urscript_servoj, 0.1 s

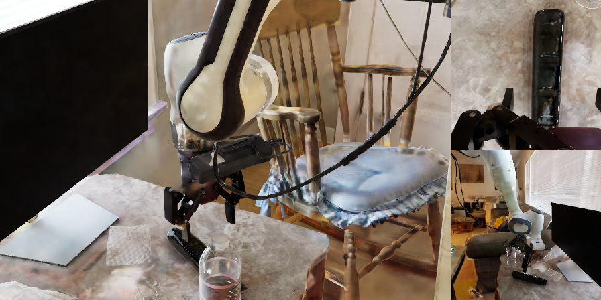R joints 5 42 0 -122 13 157 27, 505 57 93, -13 9 -99, 55 83 0, 88. Camera 182 783 702, 33 -81 -49, -93 -37 0
servoj([0.0940, 0.7308, -0.0059, -2.1321, 0.2239, 2.7433, 0.4721])
rq_move(0)

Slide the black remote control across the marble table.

servoj([0.0971, 0.7364, -0.0096, -2.1208, 0.2283, 2.7456, 0.4862])
